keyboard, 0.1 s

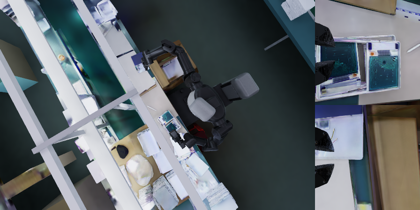R -148 1461 532, -12 99 -6, 42 0 -91, 23. L 162 1409 -207, -24 91 35, 81 0 58, 25. Camera 1529, 0 100 6, 100 0 0

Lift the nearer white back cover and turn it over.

L> a1 x2
